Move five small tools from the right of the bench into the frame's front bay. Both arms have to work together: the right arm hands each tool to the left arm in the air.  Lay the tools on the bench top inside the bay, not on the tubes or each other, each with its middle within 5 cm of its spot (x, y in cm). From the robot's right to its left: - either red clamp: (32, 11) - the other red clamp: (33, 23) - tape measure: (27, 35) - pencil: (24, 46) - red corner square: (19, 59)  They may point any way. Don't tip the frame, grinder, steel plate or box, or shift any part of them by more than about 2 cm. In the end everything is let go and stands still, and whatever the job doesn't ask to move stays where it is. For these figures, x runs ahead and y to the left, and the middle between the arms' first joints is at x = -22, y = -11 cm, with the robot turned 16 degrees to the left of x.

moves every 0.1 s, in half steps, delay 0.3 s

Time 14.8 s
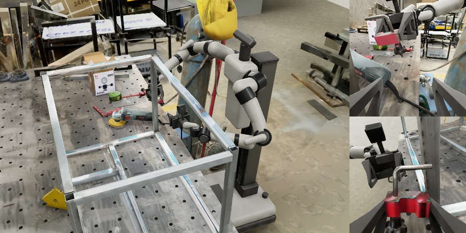C534 R478759669535508407407515466047e527722767 L493766655454496589589497546060e605763595

R516494478490496505490
R503492491494498504490
R498492499
R497492501
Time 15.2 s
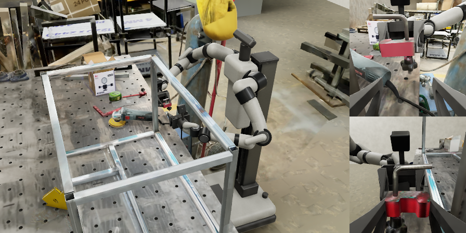C534 R487758661545496411411505455047e526731764 L493766655454496589589497546060e605763595

R497494501
R497494503
R497496501
R497496501
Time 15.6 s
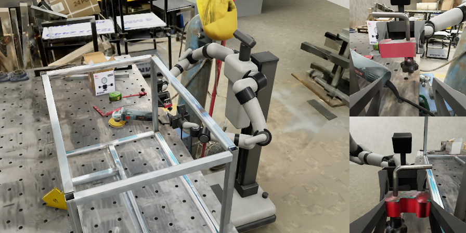C534 R487758661546495411411504454047e526732764 L493766655454496589589497546060e605763595

R497496501
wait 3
L489502519
L480502537502500501500
L477498547
L474498542
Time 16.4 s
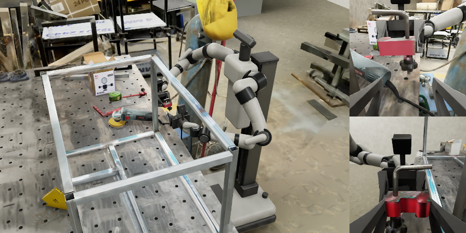C534 R487758661545495411411503455047e526732764 L493766656454497589589498546060e603763596

L479496535
L483496528
L489498513502498501460
L494500504502498501460
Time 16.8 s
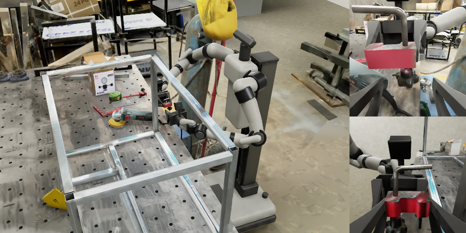C534 R487758661545495411411503455047e526732764 L488766665455496589589497545060e599766599

L498504499500500500460
L500504500500500500473
L500504500500500500474
L500504500500500500474
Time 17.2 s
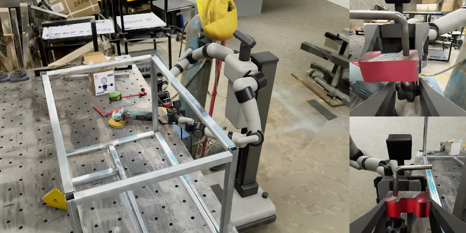C534 R487758661545495411411503455047e526732764 L487765667454495589589497546027e597767601

L500504500
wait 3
R501500498501500498529
R503500499501500498529
R502502501501500498525
R499502502500502500506 L501492503
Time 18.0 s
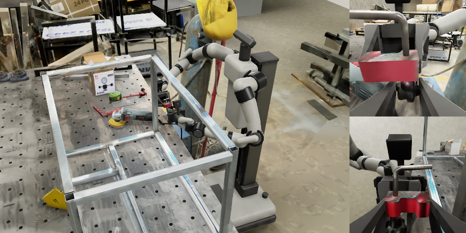C534 R486758661545495411411503455050e526732764 L487766667454495589589498546027e597767601

L501492503
L501494503
L501496503
R487502525 L508500479494504500490
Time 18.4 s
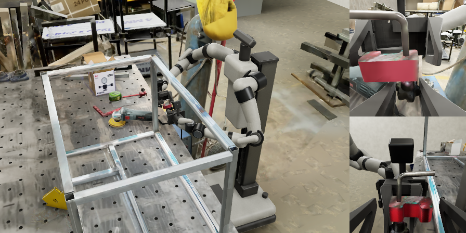C534 R487758661545495411411503454075e526732764 L487767666454496589589497546027e597767601

R473504552 L514506456486508497490
R452510585506502502500 L513516428472512494490
R442514600511504506500 L514518420465516491490
R437522603520506514500 L507520417459516489490
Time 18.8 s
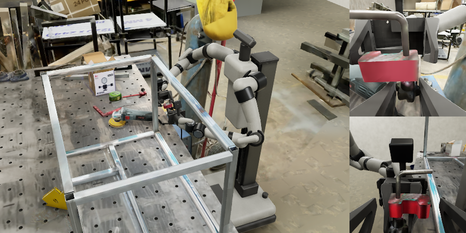C534 R485757665546494411411502454075e526731765 L488767663456499590590499544027e598764598

R438530599530508522500 L500524417457514489490
R440532593537510526500 L492526423454512485490
R439526591541510528500 L485524424452508485490
R442524589541508528500 L477518434454506485490e461456484
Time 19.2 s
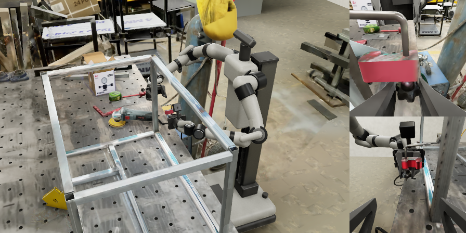C534 R473762685542510410409502458075e527726768 L491771648468525591595503532027e596753589

R444524590541508528500e505478510 L474520442455504484490e457462491
R448522590542508526500e505480510 L466520447457500484490
R451524593543508522500 L461514454459498485490
R458528598547506517500 L456512456459496485490
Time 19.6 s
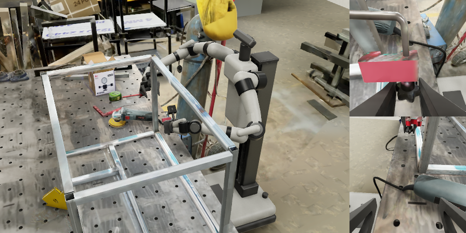C534 R461768703531543415407494463075e527720770 L487777634476558578596502528027e589743584

R454516598546506519500 L454510462459496485490
R454500598544504520500 L453510466459496485490
R460502603545504516500 L450508467458494487490
R467506603545504512500 L449510471460492487490
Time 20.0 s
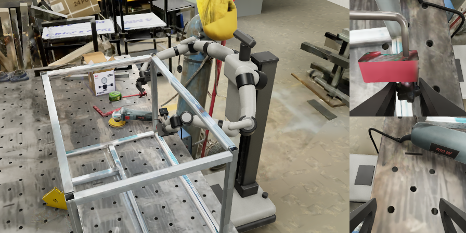C534 R453773722521571433408492463075e528715771 L479782625483581556596499529027e577736585

R469504604545504510500 L448512473462492486490
R470506604545502510500 L451514476464494487490
R476508602543502509500 L454514481466494488490
R484524573531502507500 L459518485470494489490
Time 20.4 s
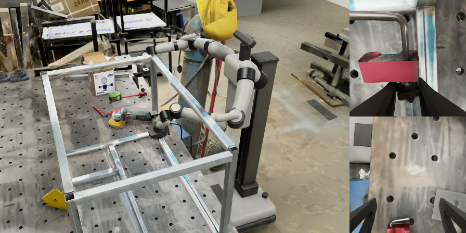C534 R446775743512591459408495462075e528712771 L470786618491595530594499534027e564729591

R490540545522500504500 L462520488472494490490
R494544517510500502500 L473524492479496492490
R499544497 L484526498489498496490
R499526496 L492516499
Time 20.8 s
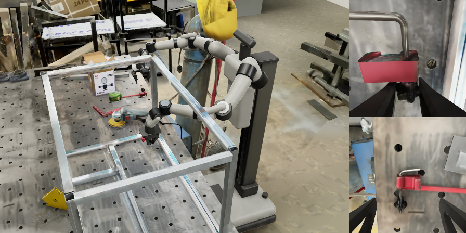C534 R442778759507598483407500462075e527711771 L462791613498600507592499538027e552725601

R498510499 L497506497e493488508
R497502503 L499502497e497488503
R497500503 L497498497
L495496496
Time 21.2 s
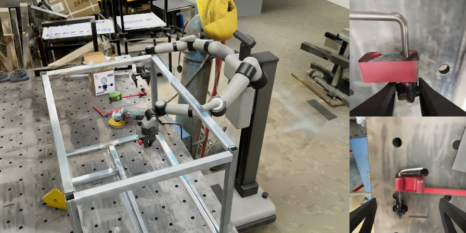C534 R443784759507598484407501462075e526714770 L460795613501600502592499540027e547725606

L494496498
hold
hold
hold
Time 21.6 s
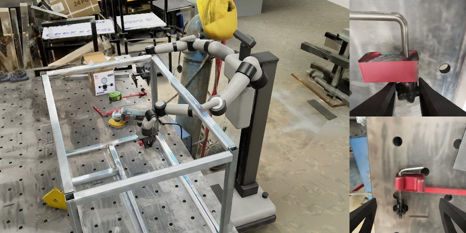C534 R443784759507598484407501462075e526714770 L460795612501600502592499540027e547724607

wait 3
R499530496499500502500 L500510500
R500558489497500503500 L500522500
R507572486 L501528503
R510566489 L501528503
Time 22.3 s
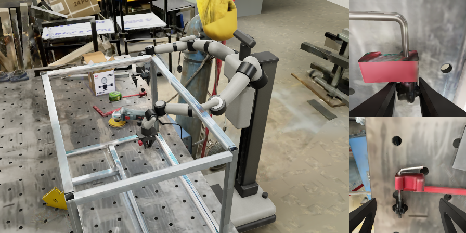C534 R441785759505599484407499462075e526716769 L459795612500600501592500539027e547724607

R505546491 L499520502
R504532495 L497514501499498497490
R501516496500500500460 L499510502501500498534e495498509
R502506501500500500460 L501504504500500500534
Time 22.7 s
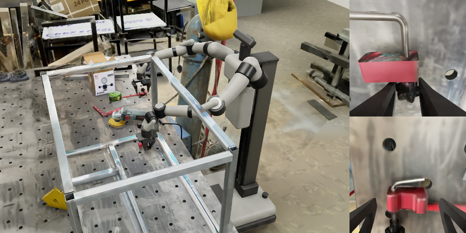C534 R442797757505598483407499462075e525721768 L459799612500600501592500539027e546725608

R502502501500500500460 L501502503500500500529
R502500501500500500460 L502502501500500500509
R502502501500500500460
R502502501500500500460 L503502499
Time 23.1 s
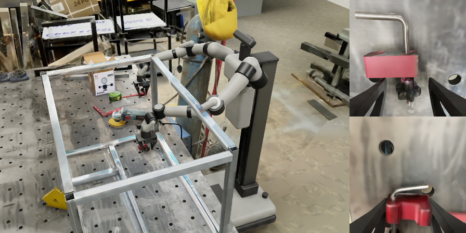C534 R442799757505598483407498462047e525722767 L459800613500600501592500539059e545725610

L504502501
L504502501
hold
hold
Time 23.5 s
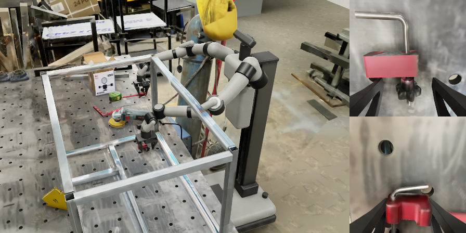C534 R442799757505598483407498462047e525722767 L459800613500600501592500539059e545725609

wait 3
R500474500 L500486500
R500448500 L500470500
R504418482492500497490 L499450497
R508400467483500494490 L501436498
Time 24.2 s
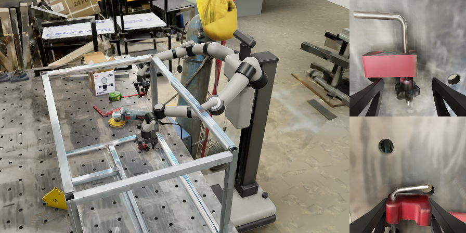C534 R443799756505598482408498462047e525720768 L459800613500600501592500539059e546724609

R520412439473496488490 L504432501506500500500
R531436420466494483490 L509432505513500505500
R540456408461494484490 L515446505522500510500
R542464402459494483490 L518458504527500512500
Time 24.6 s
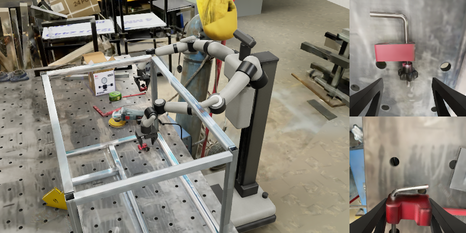C534 R445782749510595470408498462047e527715770 L459789614499600502592500539059e548721605

R543466407457494482490 L518472502531500515500e548502449
R543468407457496482490 L525484507531502514500e551510453
R548474403457496484490 L524478509533506514500
R546472402456498486490 L524474511534506517500
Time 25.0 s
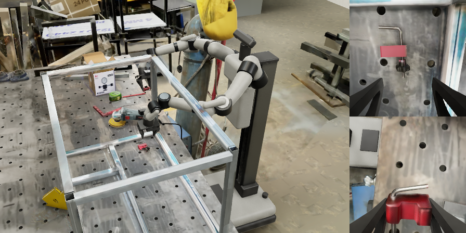C534 R453775729522579444409497459047e528713771 L461779617490597521592501538059e555720597

R544472403454502487490 L531478514532508516500
R545470401453504489490 L537482516531512514500
R549472401453506489490 L539478514531514514500
R549470401453508489490 L541476515531514514500
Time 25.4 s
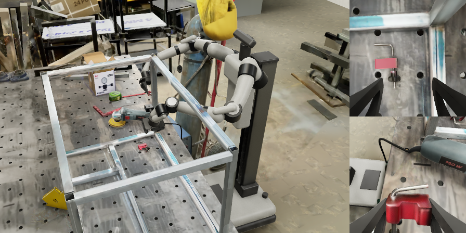C534 R463769709531554422409494460047e530715772 L467773621481588545594503534059e566723588

R548470403452512491490 L545476516530518511500
R548468405451514493490 L547476517528520510500
R548468405451514493490e511558500 L552474521526522510500
R545468406451516493490e511574493 L556474522524524509500e537526492
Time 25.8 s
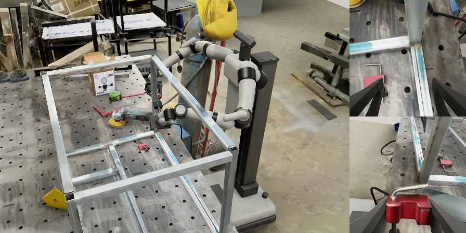C534 R473764688528522407406488469047e531720773 L475767625480573565597506524059e576727583

R548468405451516495490 L555478524523526508500e532528495
R550470405455516494490 L554480526521526508500
R548464405457516495490 L545486527517522506500
R544458408456514497490 L536488524512516507500
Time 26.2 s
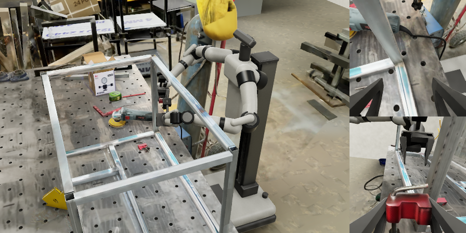C534 R482759670516489402402484486047e534732771 L485761630486558580599510510059e583731581

R529462426468510499490 L523498523509512503500
R522466440479506499490 L516504521506508502500
R510476467489502500490e506532479 L509502512
R503486486e505516491 L504500506
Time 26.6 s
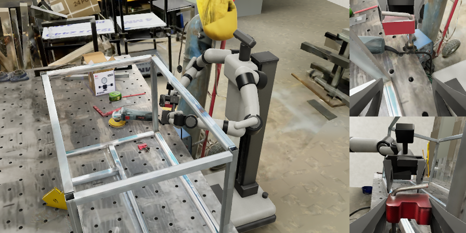C534 R491754652505464407401486500047e536748765 L492759636494550587599513500059e586734581

R499496497
R501496498
R499496497
R499496497
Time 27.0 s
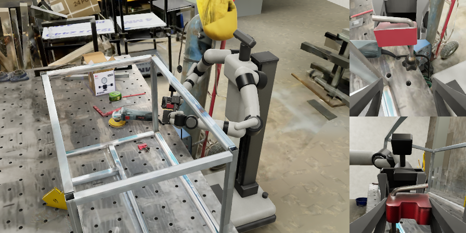C534 R492751648503459409401487503047e537753761 L493759637495549587599513499059e586735581

hold
hold
hold
L501512520
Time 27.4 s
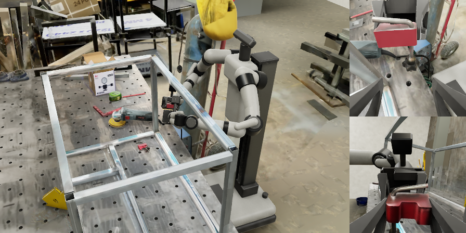C534 R492751648503459409401487502047e537753761 L493759637495549587599514498059e586735581

L503524539501500498500
L500530551
L496530545
L494522534
L496518528
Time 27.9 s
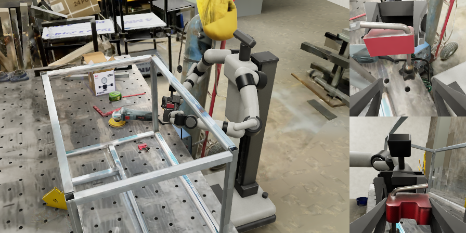C534 R492751648504459409401486502047e537753761 L494763644496548588599513497059e586737582

L495510513499496497460
L496504505501496498460
L496502499500496500460
L496502499500498500472
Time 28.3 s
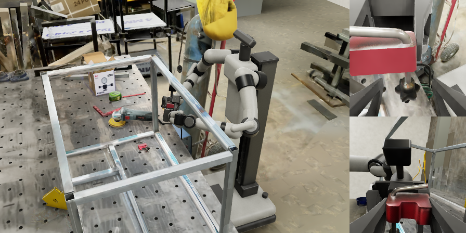C534 R492751648504459409401486502047e537753761 L493766649496548588599513497045e585739584

L496500499500498500472
L496500499500498500472
hold
hold
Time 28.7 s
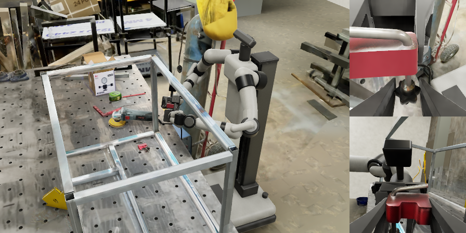C534 R492751648504459409401486502047e537753761 L493766649496548588599513498028e584740584

hold
hold
R500500500500500500529
R500500500500500500529
R502500501500500500526
R502500501500500500506
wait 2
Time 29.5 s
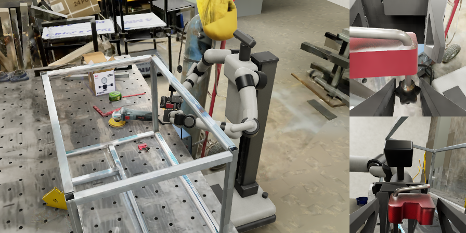C534 R492751648504459409401486502075e537753761 L493766649494548588599513499028e584740584

hold
R500514528 L500498489496500499490
R498526557 L497498478494500500490
R477538581511506498500 L488500468490498498490
R459544589522510497500 L480502456485496501490
R434528576537514499500 L472502454478496501490
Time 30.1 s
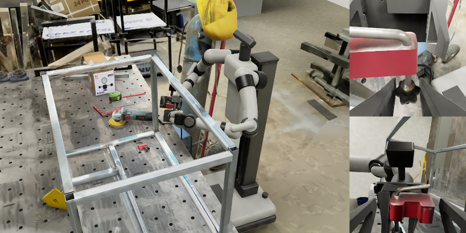C534 R492751652505458409401485501075e537750764 L493766649495548587599512499028e584739584

R418514555546518496500 L470506453477496500490
R406500542550522497500 L468508452477496500490
R408492537548520498500 L472508456477498500490
R413496534546520496500 L471510457477498500490
